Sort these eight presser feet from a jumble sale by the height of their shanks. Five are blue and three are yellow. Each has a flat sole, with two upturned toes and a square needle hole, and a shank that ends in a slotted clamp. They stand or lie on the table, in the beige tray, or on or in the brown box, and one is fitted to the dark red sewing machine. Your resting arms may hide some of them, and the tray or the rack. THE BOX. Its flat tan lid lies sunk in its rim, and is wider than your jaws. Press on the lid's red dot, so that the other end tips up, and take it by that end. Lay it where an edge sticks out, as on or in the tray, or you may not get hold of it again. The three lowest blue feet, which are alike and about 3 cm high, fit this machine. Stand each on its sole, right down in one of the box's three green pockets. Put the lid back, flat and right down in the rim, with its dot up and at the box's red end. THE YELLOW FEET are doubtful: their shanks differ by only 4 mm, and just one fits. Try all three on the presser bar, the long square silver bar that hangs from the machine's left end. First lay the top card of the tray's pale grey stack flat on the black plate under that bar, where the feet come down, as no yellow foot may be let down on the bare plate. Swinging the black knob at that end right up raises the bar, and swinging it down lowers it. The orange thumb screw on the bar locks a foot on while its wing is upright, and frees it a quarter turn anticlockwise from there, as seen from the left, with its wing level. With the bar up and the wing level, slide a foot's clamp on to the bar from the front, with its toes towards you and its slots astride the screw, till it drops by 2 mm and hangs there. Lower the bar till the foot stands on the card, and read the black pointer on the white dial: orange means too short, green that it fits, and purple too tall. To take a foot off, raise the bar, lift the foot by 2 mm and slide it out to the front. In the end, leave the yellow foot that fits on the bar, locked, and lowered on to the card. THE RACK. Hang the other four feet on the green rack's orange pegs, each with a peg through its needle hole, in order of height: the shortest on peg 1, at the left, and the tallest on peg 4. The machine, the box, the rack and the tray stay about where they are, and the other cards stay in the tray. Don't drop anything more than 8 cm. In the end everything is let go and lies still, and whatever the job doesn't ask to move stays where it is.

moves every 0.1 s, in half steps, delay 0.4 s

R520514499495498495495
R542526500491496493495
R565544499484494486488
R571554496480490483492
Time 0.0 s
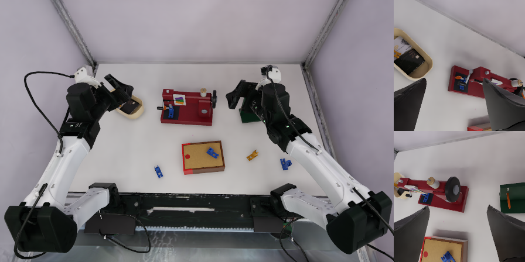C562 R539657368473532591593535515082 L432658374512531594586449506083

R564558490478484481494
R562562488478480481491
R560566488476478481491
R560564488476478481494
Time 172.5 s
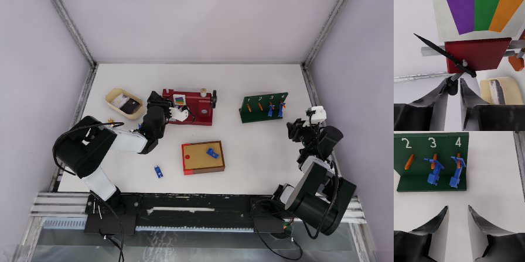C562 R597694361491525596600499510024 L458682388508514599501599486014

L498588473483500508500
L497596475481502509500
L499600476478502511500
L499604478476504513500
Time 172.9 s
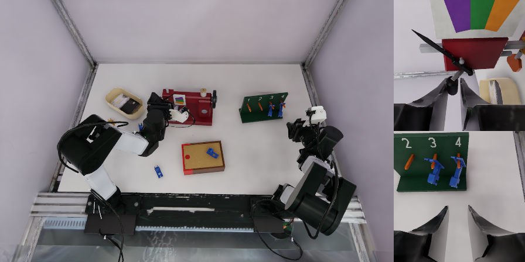C562 R597694361491525596600499510024 L458683388507509599503599491014

L499604478472504512500
L501608478470506514500
L503612478468508514500
L505618478468508516500
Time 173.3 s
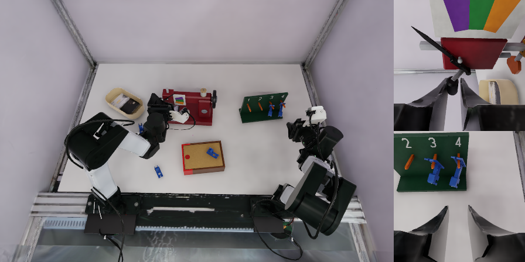C562 R597694361491525596600499510024 L458683387505504600506600496014

L505618478466508516500
L505618478463508517500
L505618480461508519500
L505618480461508519500
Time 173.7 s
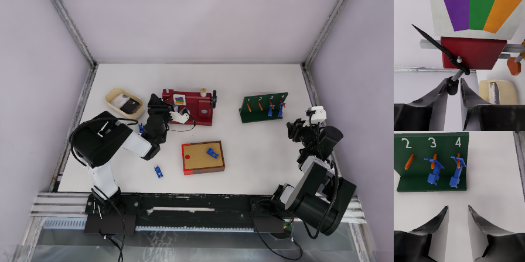C562 R597694361491525596600499510024 L458683387505501600507600499015

L505616480461508519500
L505618480461508519500
L505618480461508519500
L505616480461508519500
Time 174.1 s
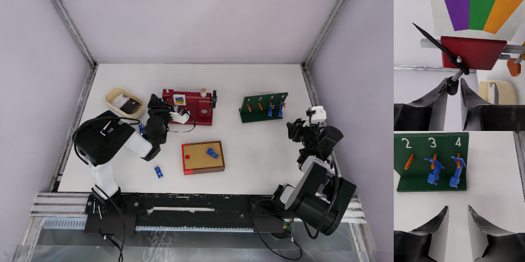C562 R597694361491525596600499510024 L458683387505500600508600500015

L505616480461508519500
L505616480459508519500
L505616480459508519500
L505616480459508519500
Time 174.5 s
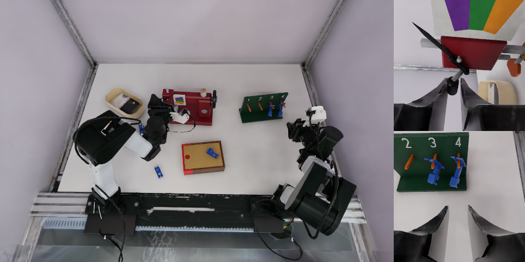C562 R597694361491525596600499510024 L458683387505499600509600500015

L505616480459508519500
L505618480459508521500
L500500500500500500500
hold
L502506500
L502506500
L502506500
L502506500
L502506500
L500506500
L502506500
L502510498489502505500
L503514496483504508500
L503520494474506513500
L503524490470506514500
L504530488472506512500
L504536486472506510500
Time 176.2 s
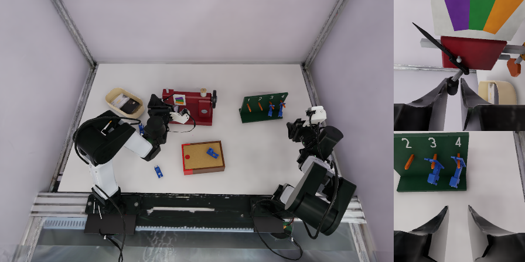C562 R597694361491525596600499510024 L458684387505501600507600498015

L504544484479506507500
L504552482483506504500
L502558482488504502500
L503564480488504502500
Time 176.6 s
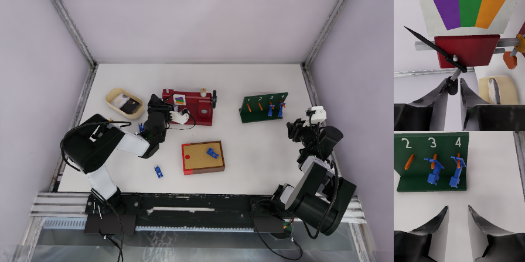C562 R597694361491525596600499510024 L458684387506512599501599488014

L503574480488504502500
L503582480485504504500
L502588482483506506500
L502592482481506507500
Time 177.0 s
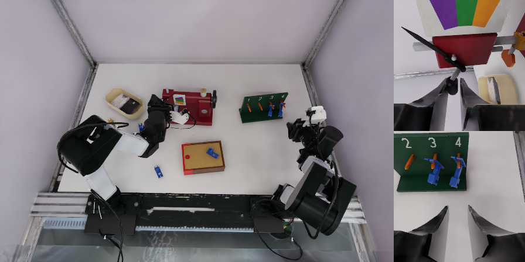C562 R597694361491525596600499510024 L458684386506512599501599488014

L504596482477508509500
L504592482474508511500
L504598484472508512500
L504604484472508512500
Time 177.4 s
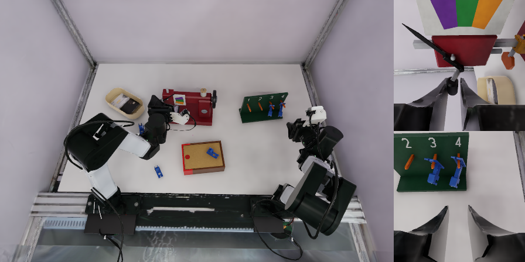C562 R597694361491525596600499510024 L458685386505507600504600493014

L504608484472510512500
L504608484470510514500
L504604484468510516500
L502592484470510514500
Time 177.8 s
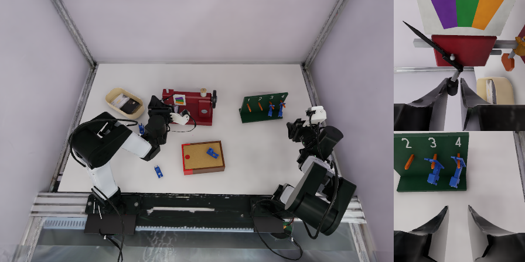C562 R597694361491525596600499510024 L458685386504505600506600495014

L500572484475508509500
L500570484477508509500
L500562484479508507500
L498554484483506506500
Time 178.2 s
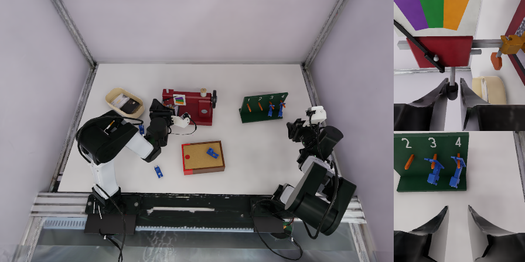C562 R597694361491525596600499510024 L459690386504508600503600492014

L498552484483506506500
L498552484483506506500
L498548484485506506500
L498536484489504505500
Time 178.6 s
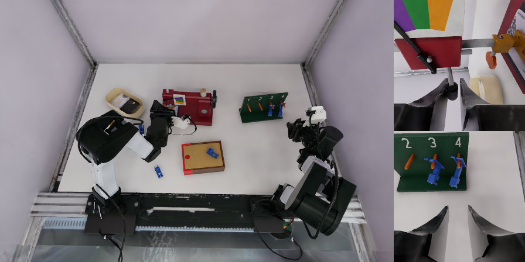C562 R597694361491525596600499510024 L459693386505512599502599488013

L496530485491500505500
L493522489493498505500
L493520489493498505500
L493522489493498505500
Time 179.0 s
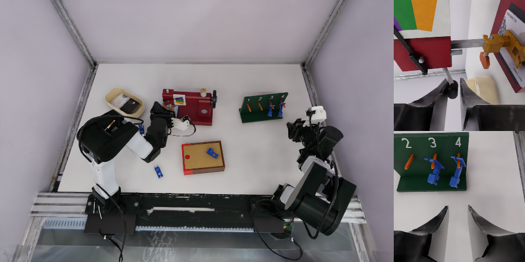C562 R597694361491525596600499510024 L459696386508515598501599485014

L493520489493498505500
L493520489493498505500
L493520489493498505500
L493520489493498505500
L493520489493498505500
L493520489493498505500
L493520489493498505500
L493520489493498505500
L491522495493496505500
L488524500493496505500
L488524500493496505500
L490528501491496507500
L491526505493496505500
L491524505493496505500
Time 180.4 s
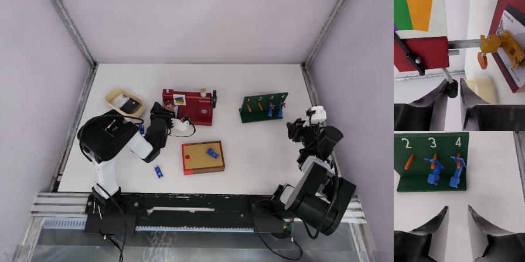C562 R597694361491525596600499510024 L459696386509515598501599485014

L492522503493496505500
L494512499495496505514
L496506497495496505500
L497502496495496505511
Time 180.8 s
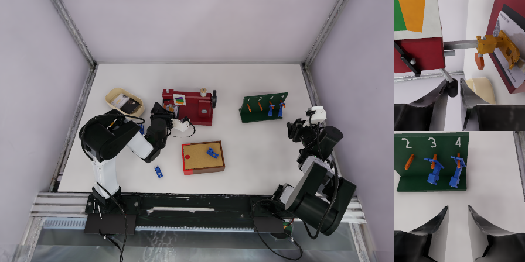C562 R597694361491525596600499510024 L459698386509516598501599484014

L496488497
L494486497
L494486499
L494486499502494502500
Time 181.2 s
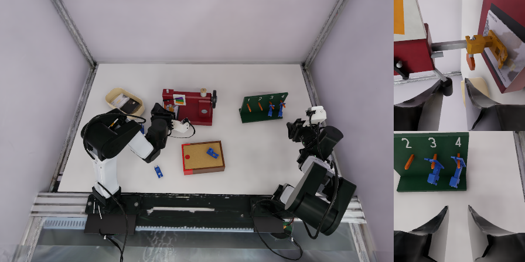C562 R597694361491525596600499510024 L459701386510519598500598481028

L492486499504494503500
L492486499504494503500
L492486499502494502500
L494486499
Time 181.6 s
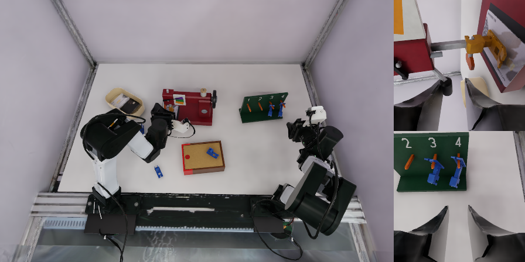C562 R597694361491525596600499510024 L459701386510520598499598480028

L494486499
L496486501504496501500
L496488501506496501500
L496488501506496499500
L496488501506496499500
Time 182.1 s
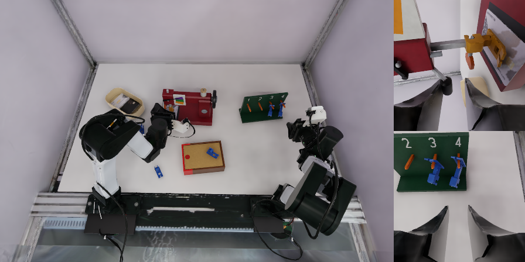C562 R597694361491525596600499510024 L459701386509521597499598479028

L498488502506498499500
L497488504
L499488504
L501488504
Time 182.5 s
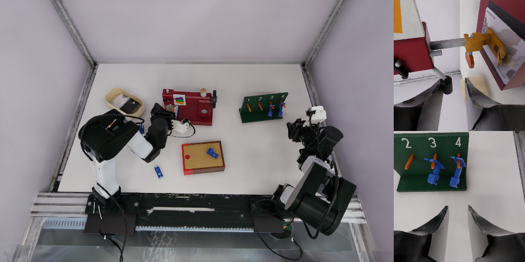C562 R597694361491525596600499510024 L459700385508521597498598479028

L504488503
L504490503
L505490505
L505490505
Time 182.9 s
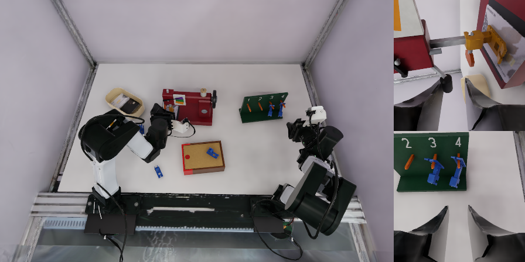C562 R597694361491525596600499510024 L458700385507521597498598479028

L507490505
L507492505
L506494503
L506496503
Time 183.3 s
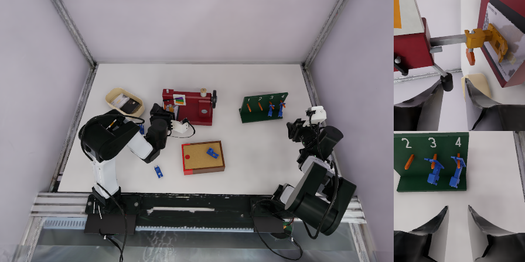C562 R597694361491525596600499510024 L458700385507520598498598480028

L506498503
L504498503
L504498503
L504498503500500500494
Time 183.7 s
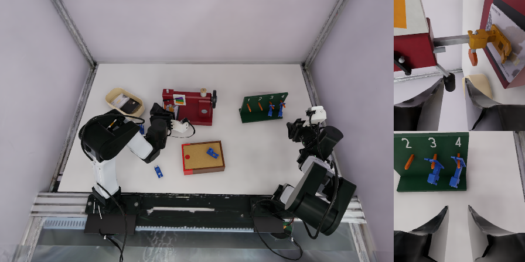C562 R597694361491525596600499510024 L458699385507519598499598481028

L504498503500500500494
L502492500500500500488
L500484500500500500488
L501478496500500500489
L501474494498500500495
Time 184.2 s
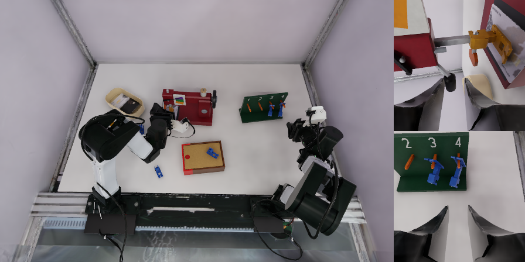C562 R597694361491525596600499510024 L458699385507519598499598481023

L499468492
L499462490
L499458490
L499452490504500497505
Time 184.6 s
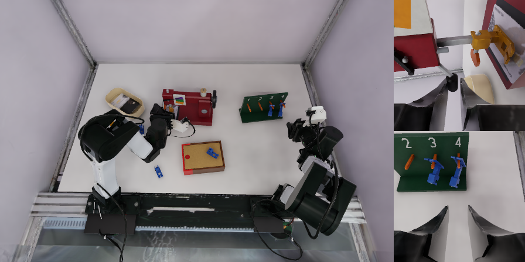C562 R597694361491525596600499510024 L458699385507519598499598481014

L499448492506498497507
L501442494509498495500
L498436498511498493509
L498432500511498493500
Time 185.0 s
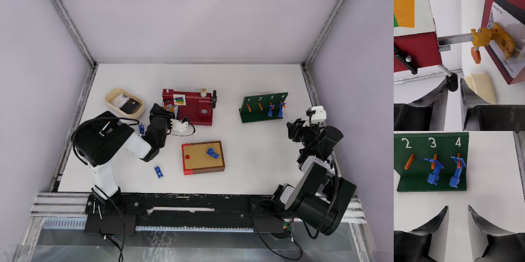C562 R597694361491525596600499510024 L458697384508523597497597477014

L498426502513496492514
L495424505513496492500
L497432508513496492496
L497448508511496493488
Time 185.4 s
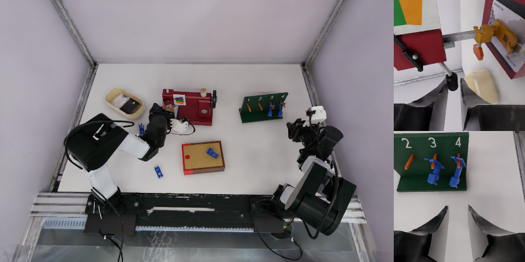C562 R597694361491525596600499510024 L458695383508526596495597475014

L501450508513496492490
L501444510515496490500
L503444510515496490500
L501444510515496490500
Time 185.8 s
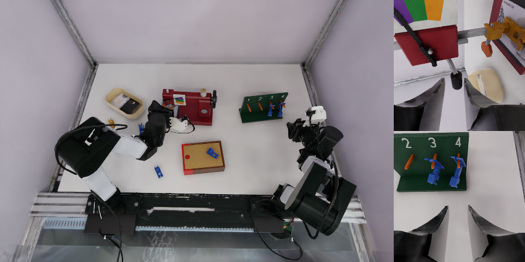C562 R597694361491525596600499510024 L458693383508526596494596474016

L501446510515496490500
L503450510515496490500
L503462510513498492500
L501480506507500495500
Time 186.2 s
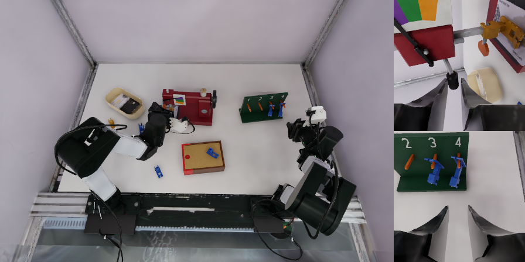C562 R597694361491525596600499510024 L458692382508526596494596474016

hold
L501512496
L499512496
L499512496
